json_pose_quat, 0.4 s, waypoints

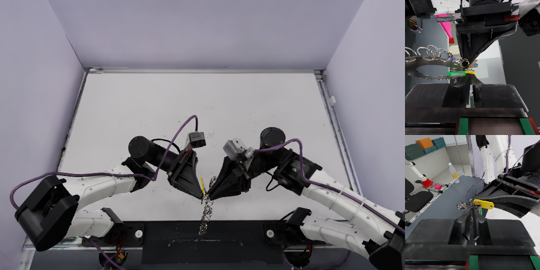R 48 -20 295, -45 89 -6, 89 44 -15, 2. L 51 15 298, -50 -86 8, 0 9 100, 3. Camera -172 9 946, 52 0 -86, -1 -100 0
{"right": {"position": [0.048, -0.020, 0.295], "rotation": [0.609, -0.428, -0.590, -0.314], "gripper": 0.002}, "left": {"position": [0.051, 0.015, 0.298], "rotation": [0.713, 0.651, -0.191, -0.176], "gripper": 0.003}}

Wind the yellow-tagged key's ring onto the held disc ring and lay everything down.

{"right": {"position": [0.051, -0.020, 0.299], "rotation": [0.610, -0.416, -0.592, -0.323], "gripper": 0.000}, "left": {"position": [0.057, 0.016, 0.300], "rotation": [0.716, 0.653, -0.180, -0.171], "gripper": 0.000}}
